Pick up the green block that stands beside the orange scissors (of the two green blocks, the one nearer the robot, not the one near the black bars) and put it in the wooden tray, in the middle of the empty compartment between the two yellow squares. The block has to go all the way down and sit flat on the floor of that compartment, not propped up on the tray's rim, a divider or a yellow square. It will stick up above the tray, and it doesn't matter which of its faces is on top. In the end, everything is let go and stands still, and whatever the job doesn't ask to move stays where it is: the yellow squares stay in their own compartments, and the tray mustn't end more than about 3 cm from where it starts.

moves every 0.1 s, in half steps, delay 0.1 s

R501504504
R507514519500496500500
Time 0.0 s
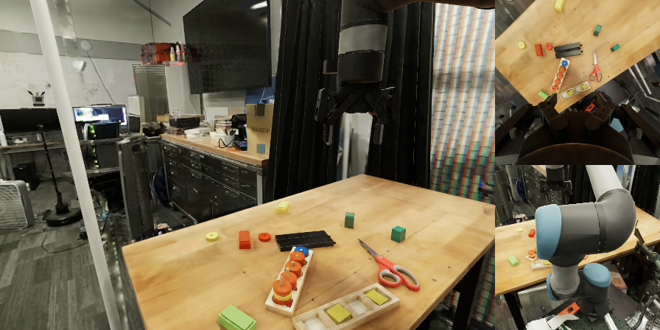C514 R552519368499600502600501497085

R514530540500490500500
R526548560498486500500
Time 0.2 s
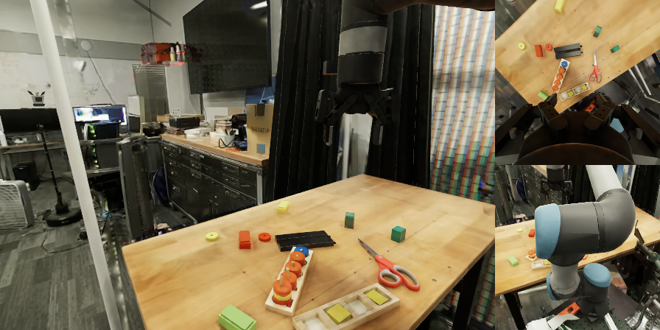C514 R552519369499600502600501498085

R536566574498482500500
R549580584498478498500
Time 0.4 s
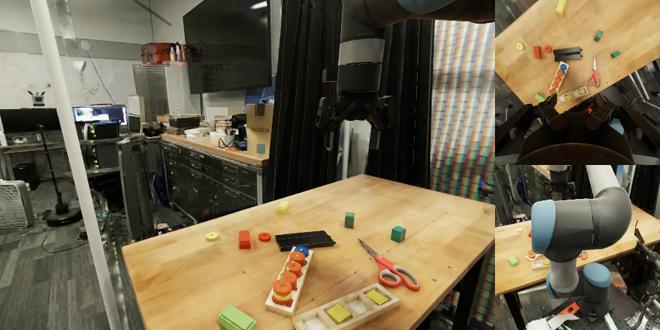C514 R554523375499600502600501502085

R560592589498474498500
R574600591498474498500
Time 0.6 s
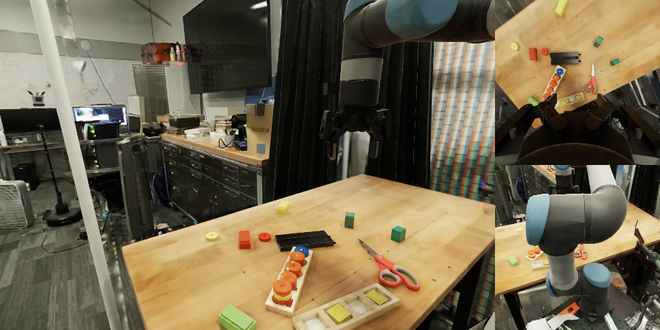C514 R559531384500600502599500511085

R587606587498472500500
R596610578498470500500
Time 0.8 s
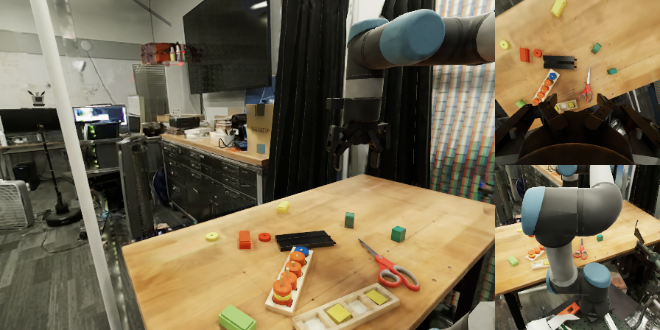C514 R566540393500600502598500519085

R602612567496470499500
R603612555496470499500
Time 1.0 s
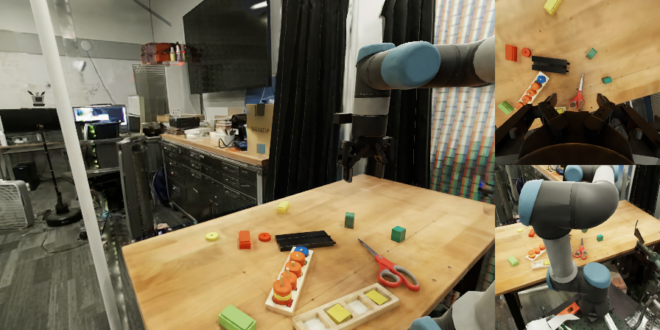C514 R575549400500600502596500529085

R601608543498472500500
R597602530498474500500
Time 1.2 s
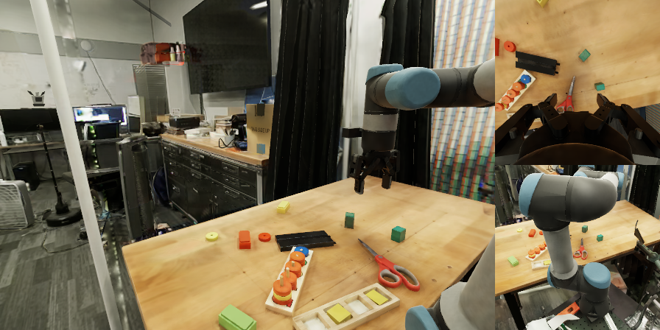C514 R584559405500600501593499538085

R590594519498476500500
R579582509498478500500
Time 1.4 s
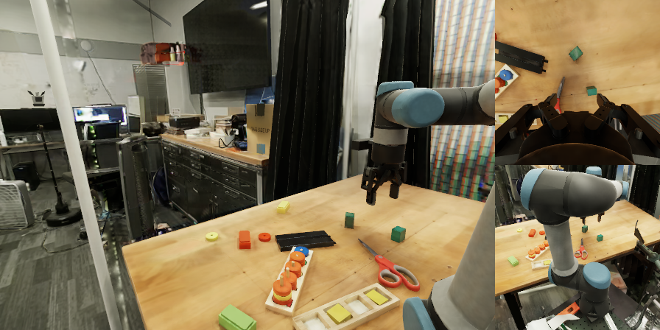C514 R593568408500600501589499545085

R564568501498482502500
R547550499498488502500
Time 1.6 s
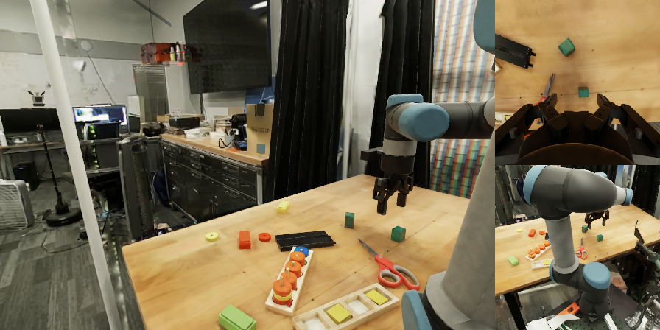C514 R600575409500600501586499551085

R529534496498492502500
R513518496
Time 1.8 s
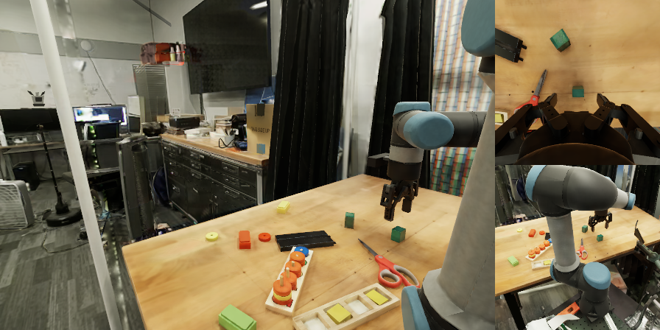C514 R604578410500600501584500554085

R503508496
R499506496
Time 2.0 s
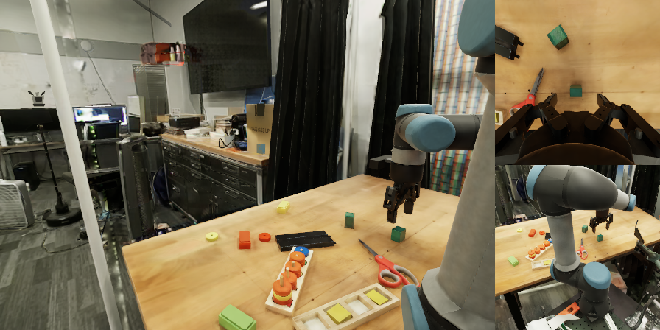C514 R605579409500600501583500555085

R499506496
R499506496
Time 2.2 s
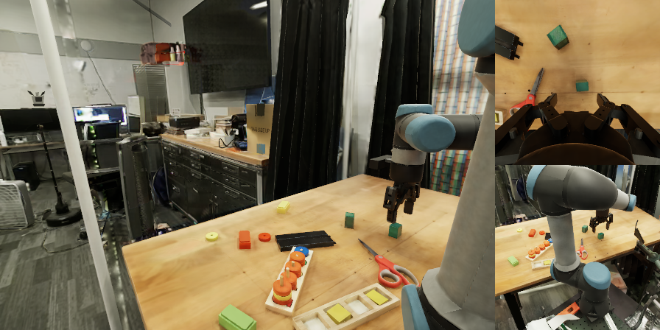C514 R605579409500600501583500555085

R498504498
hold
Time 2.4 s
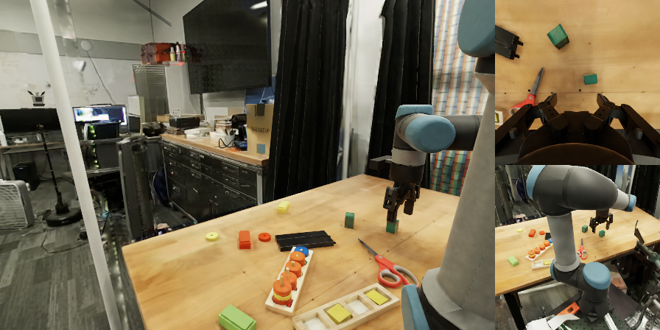C514 R605580409500600500583500555085

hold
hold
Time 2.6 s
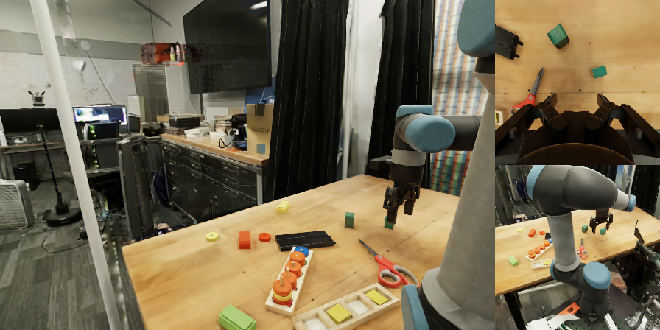C514 R605580409500600500583500555085

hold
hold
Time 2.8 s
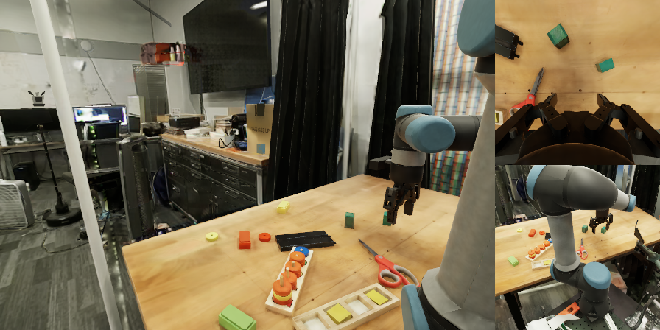C514 R605580409500600500583500555085

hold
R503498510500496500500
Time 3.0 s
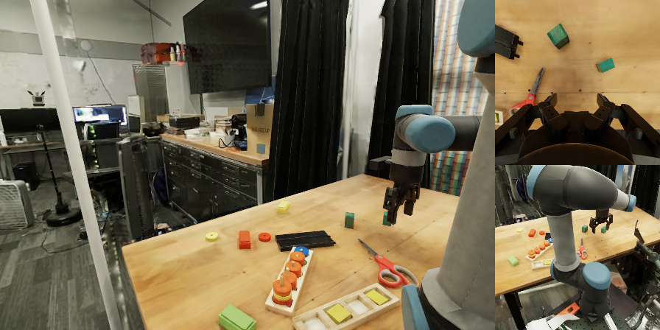C514 R605580409500600500583500555085

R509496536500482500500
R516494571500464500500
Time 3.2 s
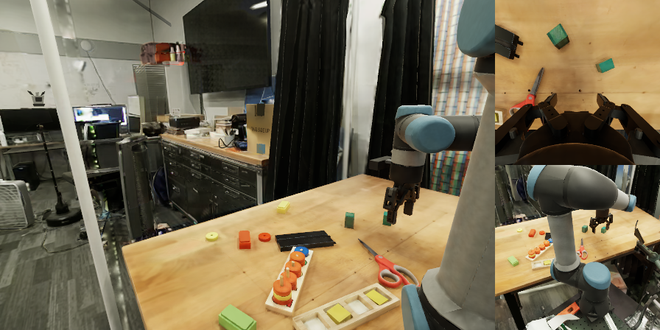C514 R606580410500600500582500557085

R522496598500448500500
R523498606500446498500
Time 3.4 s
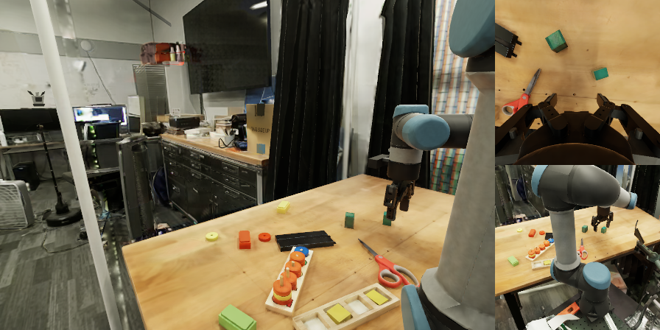C514 R607580417499600500575501566085

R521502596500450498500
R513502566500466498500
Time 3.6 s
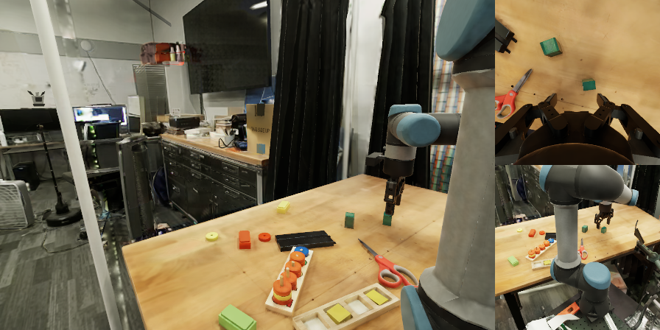C514 R609580426500600499562501578085

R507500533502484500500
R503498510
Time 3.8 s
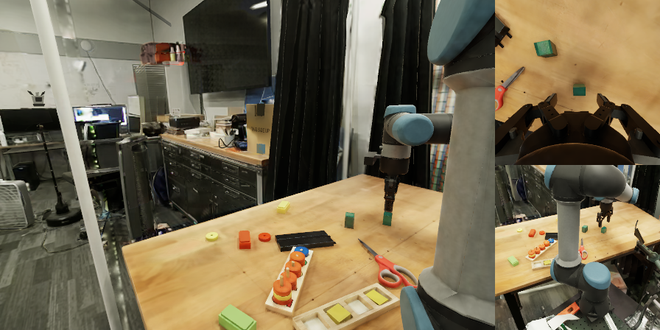C514 R610580432500600499554501584085

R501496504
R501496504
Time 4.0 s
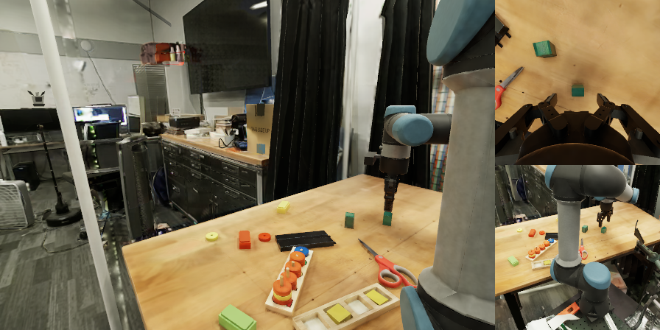C514 R610580432500600500554500584085

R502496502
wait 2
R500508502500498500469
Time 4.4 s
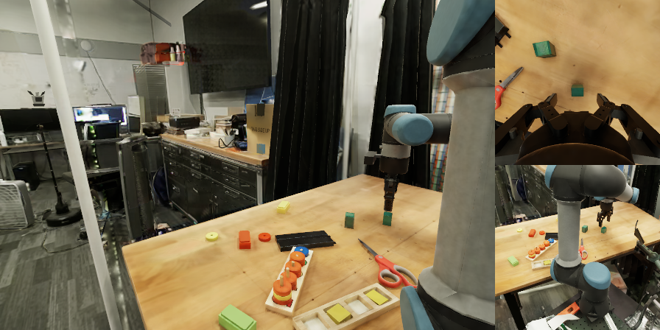C514 R610580432500600500554500584085

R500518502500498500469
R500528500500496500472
